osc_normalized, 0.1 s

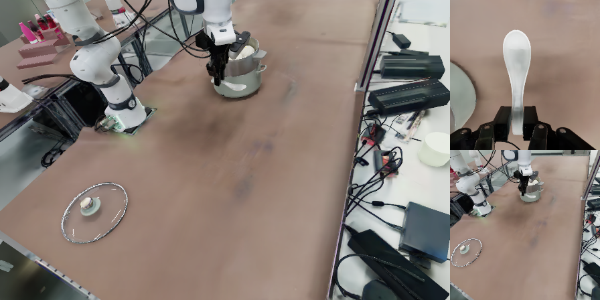R 477 108 234, -16 3 -99, -3 -100 -3, 15. Camera 910 -598 746, -38 56 -74, 90 42 -14

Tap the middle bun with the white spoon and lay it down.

[0.033, -0.066, -0.050, -0.003, -0.031, 0.006, 0.99]
